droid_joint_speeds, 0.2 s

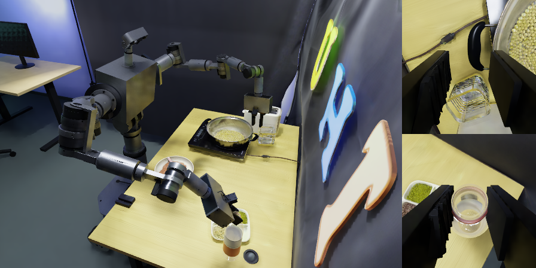R joints 18 17 -19 -61 131 45 -36, 638 -494 266, 52 31 -80, 53 -85 2, 28. L joints -21 74 -1 -33 -101 83 64, 608 179 222, 11 -8 -99, -96 24 -12, 34. Camera 705 -1009 939, -28 78 -56, 94 34 0

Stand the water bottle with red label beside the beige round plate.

[0.78, -0.23, -0.59, -0.67, -0.01, 0.31, -0.43, 0.64, 0.00, 0.00, 0.00, 0.00, 0.00, 0.00, 0.00, 0.55]
